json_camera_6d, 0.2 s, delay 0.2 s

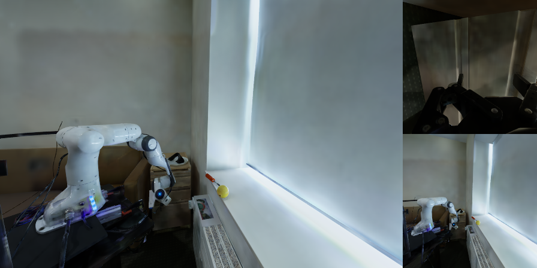R -371 611 1236, -19 49 85, -14 -87 47, 89. Camera 835, 0 -99 -13
{"arm": {"position": [-0.371, 0.611, 1.236], "rotation": [-0.971, 0.025, -0.238, -0.139, -0.869, 0.474], "gripper": 0.089}}

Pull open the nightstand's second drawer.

{"arm": {"position": [-0.375, 0.620, 1.256], "rotation": [-0.970, 0.020, -0.243, -0.140, -0.861, 0.490], "gripper": 0.089}}
